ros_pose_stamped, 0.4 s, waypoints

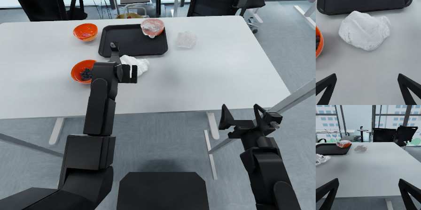R 430 -235 196, 100 0 -8, 0 -100 0, 99. L 622 177 143, 63 -2 -77, -4 -100 0, 99. Base. Camera 216 26 590, 50 0 -87, 0 -100 -1
right_pose: {position: {x: 0.4304, y: -0.2345, z: 0.1963}, orientation: {x: -0.736, y: 0.000, z: -0.677, w: 0.001}}
right_gripper: {position: 0.0993}
left_pose: {position: {x: 0.6218, y: 0.1771, z: 0.1426}, orientation: {x: 0.941, y: -0.021, z: 0.337, w: 0.005}}
left_gripper: {position: 0.0991}
base: {forward: 0.0000, left: 0.0000, turn_left: 0.000}

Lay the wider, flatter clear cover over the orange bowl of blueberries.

right_pose: {position: {x: 0.4305, y: -0.2347, z: 0.1962}, orientation: {x: -0.736, y: 0.000, z: -0.677, w: 0.001}}
left_pose: {position: {x: 0.6216, y: 0.1769, z: 0.1424}, orientation: {x: 0.941, y: -0.021, z: 0.337, w: 0.005}}
base: {forward: 0.0192, left: 0.0019, turn_left: 0.000}
